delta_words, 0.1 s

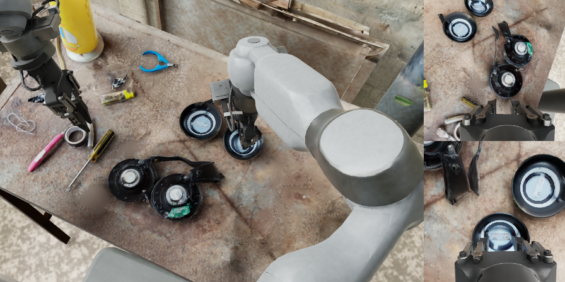R 75 937 463, 0 100 0, -19 0 98, 43. L -258 789 426, 33 90 -28, 2 -30 -95, 25. Camera 960, 0 90 44, 100 0 0

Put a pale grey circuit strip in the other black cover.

R down 4 tipaway 0 open 1 L right 0 tipaway 0 open 1
